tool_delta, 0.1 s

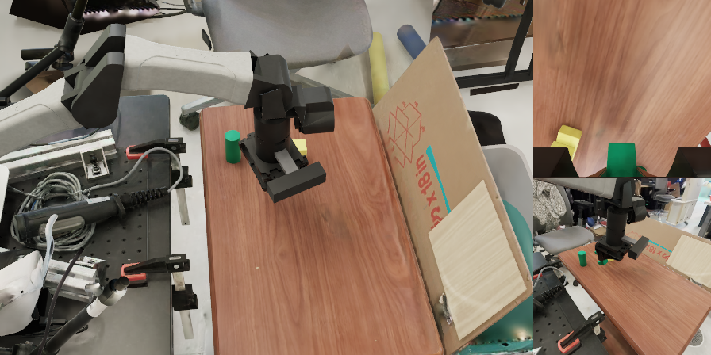R -5 941 892, 2 99 15, -90 9 -42, 26. Camera 1009, 0 74 67, 100 0 0

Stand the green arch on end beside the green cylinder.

R478511501499479500474
